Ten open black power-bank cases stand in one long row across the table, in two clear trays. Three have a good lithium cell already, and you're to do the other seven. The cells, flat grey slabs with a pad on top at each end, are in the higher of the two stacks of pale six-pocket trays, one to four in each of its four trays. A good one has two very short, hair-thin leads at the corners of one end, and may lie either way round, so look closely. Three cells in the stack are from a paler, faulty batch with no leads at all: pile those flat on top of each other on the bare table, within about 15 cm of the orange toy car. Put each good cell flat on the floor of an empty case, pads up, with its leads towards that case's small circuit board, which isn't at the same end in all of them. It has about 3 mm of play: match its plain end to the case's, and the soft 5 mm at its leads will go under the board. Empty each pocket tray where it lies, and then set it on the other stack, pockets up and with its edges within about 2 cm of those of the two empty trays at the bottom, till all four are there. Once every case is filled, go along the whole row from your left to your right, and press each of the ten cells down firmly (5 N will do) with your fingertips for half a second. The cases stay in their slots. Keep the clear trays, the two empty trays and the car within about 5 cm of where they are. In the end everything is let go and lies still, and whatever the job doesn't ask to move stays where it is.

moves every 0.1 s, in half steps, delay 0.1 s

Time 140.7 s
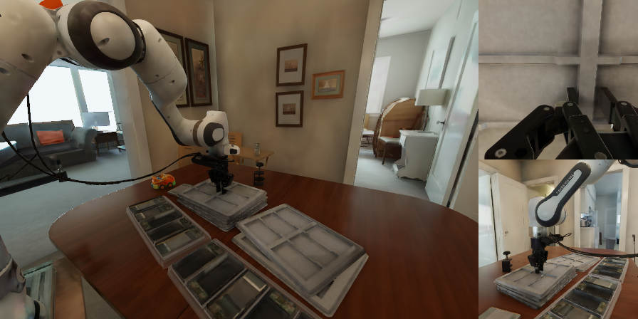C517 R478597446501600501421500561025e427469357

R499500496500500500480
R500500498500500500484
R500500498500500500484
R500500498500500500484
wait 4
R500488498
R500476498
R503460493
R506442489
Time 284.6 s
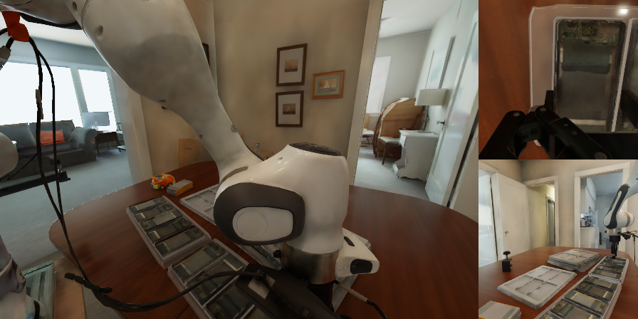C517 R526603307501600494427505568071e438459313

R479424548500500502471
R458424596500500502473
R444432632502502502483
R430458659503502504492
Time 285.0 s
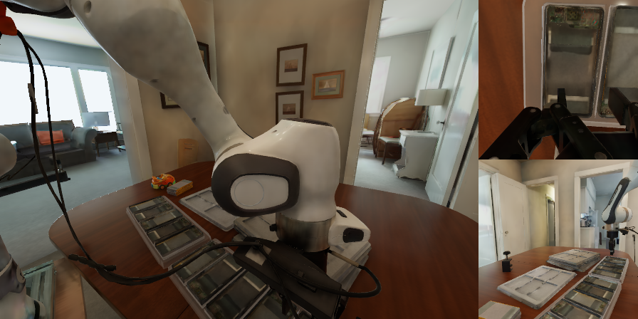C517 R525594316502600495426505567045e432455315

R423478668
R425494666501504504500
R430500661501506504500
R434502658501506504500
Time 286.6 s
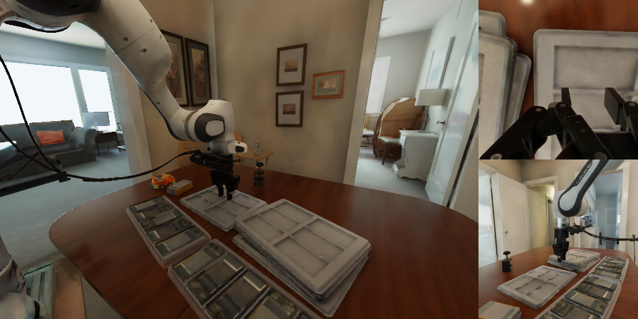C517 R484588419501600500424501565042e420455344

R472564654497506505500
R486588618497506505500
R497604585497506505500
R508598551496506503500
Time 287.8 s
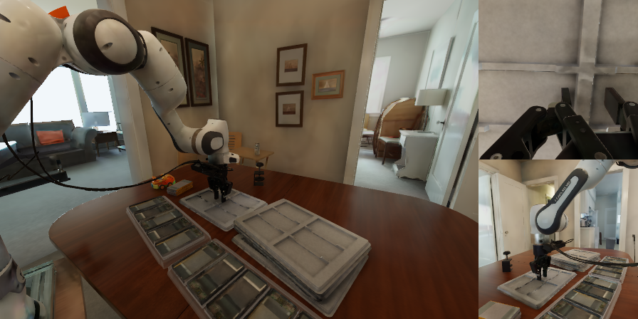C517 R476605443498600498425500566042e426472360

R512518512
R510518511
R507514507
R505508503
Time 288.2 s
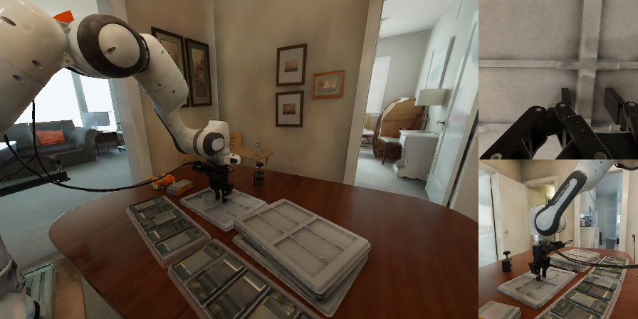C517 R477607445499600499426500567042e427473361

hold
hold
R498494498
R497496496
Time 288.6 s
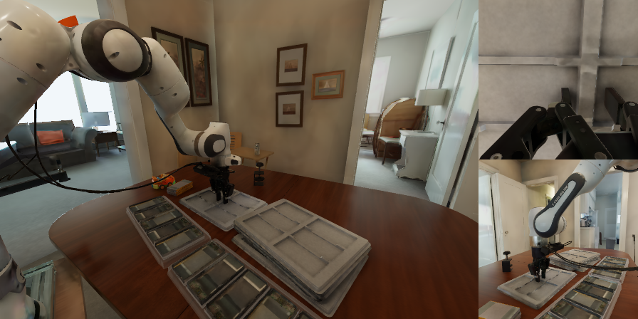C517 R478608445499600499426500567042e427474362

R497496494
R497496494
R497496494
R497496494
R497496496
R497496496
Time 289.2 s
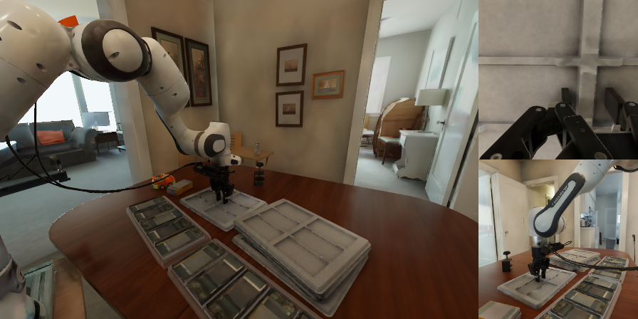C517 R478608445499600498426500567042e427474362

R497496496
R498496498
R498496498
R498496498
R497498496
hold
R497502496
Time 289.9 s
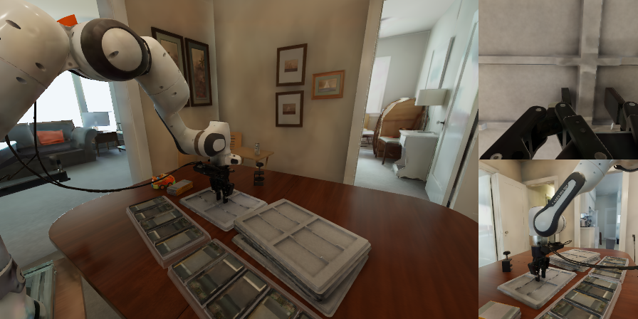C517 R478607445499600498426500567042e427474362

hold
hold
hold
hold
hold
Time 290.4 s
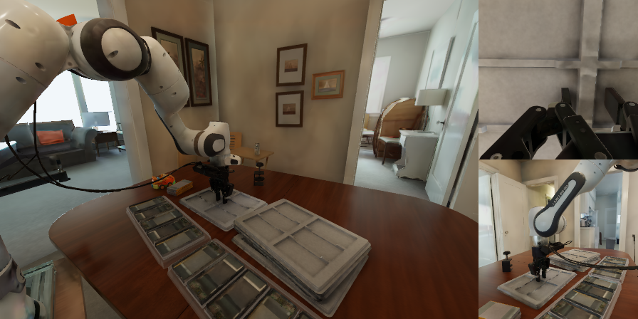C517 R478608445498600498426500567042e427474362

hold
R502500502502500500460
R502500502502500500460
R502500502502500500460
R502500502502500500470
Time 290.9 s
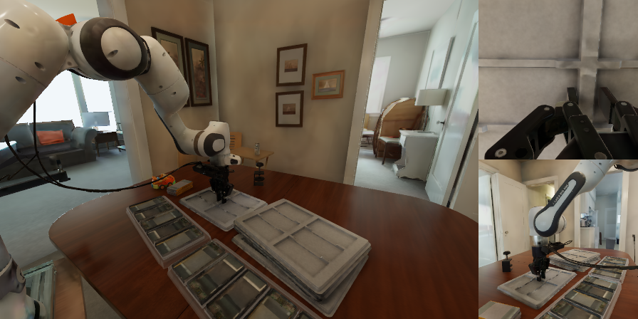C517 R478607445498600498426500567025e427474362

R502500502502500500480
R500502502502500500484
R500502502502500500485
R500502502500500500485
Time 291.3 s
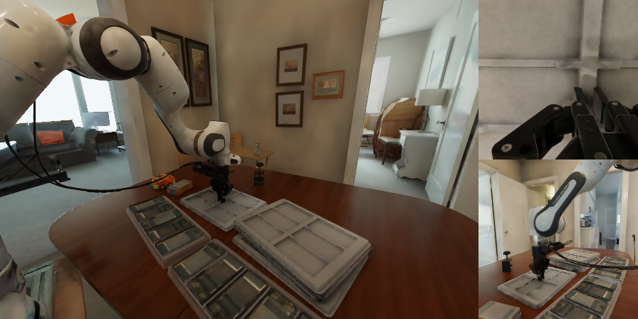C517 R478607445499600498426500567015e427474362

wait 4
R502488500
R502476500
R507438495
R510404488500502500490
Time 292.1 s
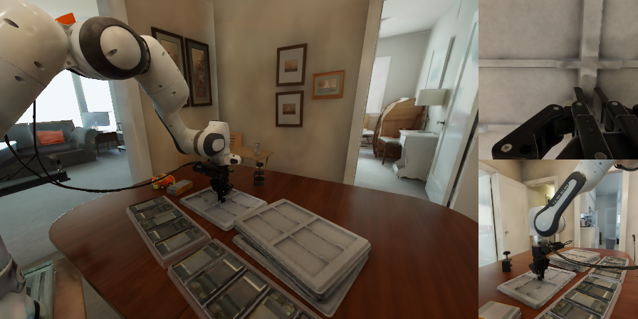C517 R478606445499600499426500567015e427473361

R537386454498506502490
R560382422498508502490
R587410387497510505490
R600440367497510507490
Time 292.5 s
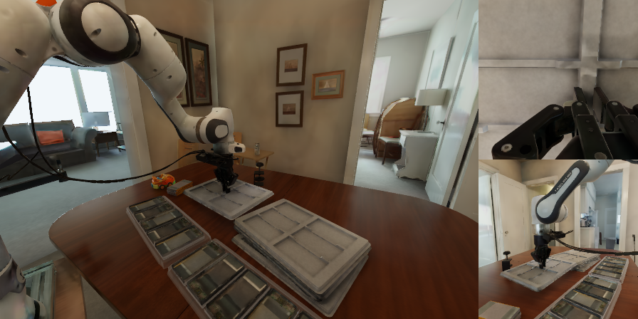C517 R486592440501600499428502570015e426467356

R607466359499510506490
R606482364499510508490
R605486370499510508490
R604484376499512508490
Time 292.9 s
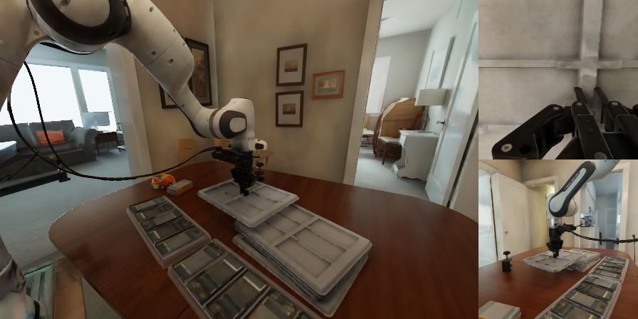C517 R506587418501600497433503575015e429463347

R605480382501510508490
R609478385501510506490
R611480393503508506490
R612486399503508506490
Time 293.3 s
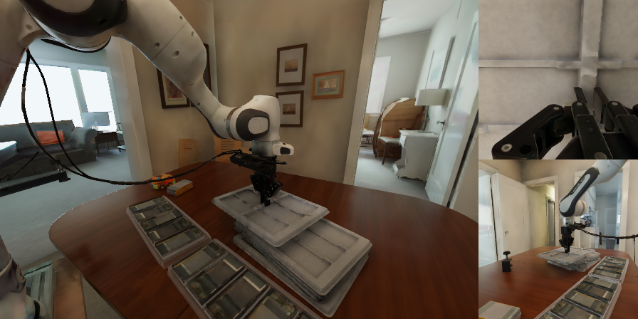C517 R523585397501600496439504579015e434463340

R600504417503504508490
R591518433503502508490
R569538461503500508490
R550548484503498508490
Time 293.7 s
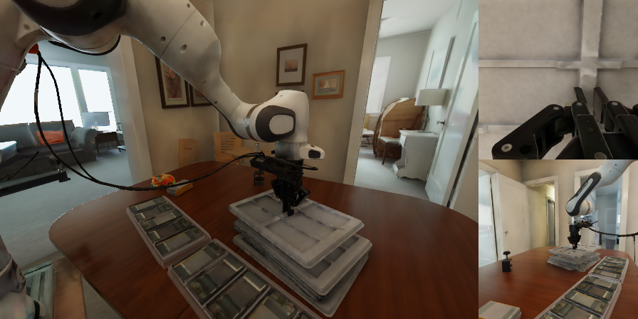C517 R537584380500600496442504581015e439465335

R529548504503498506490
R517542516503498506490
R513532520505498503490
R514524522
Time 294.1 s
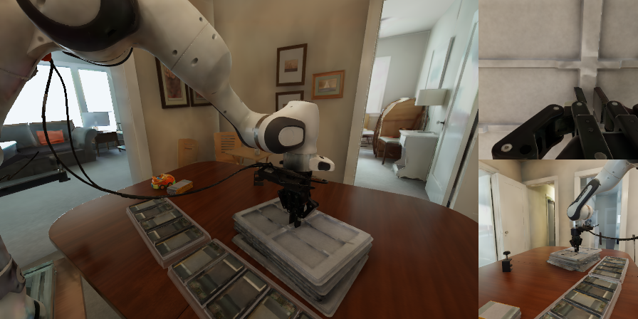C517 R540591376498600495442503582015e443470335

R516514522
R513510520
R513506520
R513506520
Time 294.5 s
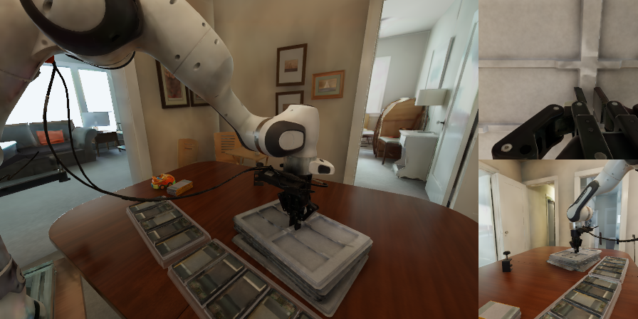C517 R541592376498600495442503582015e444471335

R513506520
R513506520
R511506517
R506504513
R501502508
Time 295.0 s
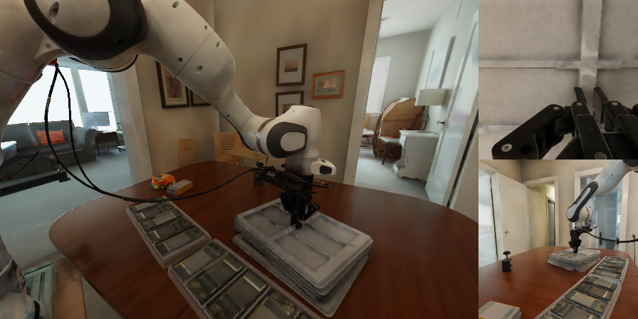C517 R542593378498600497442502581015e445472336

hold
R496498499
R495496497
R495496497
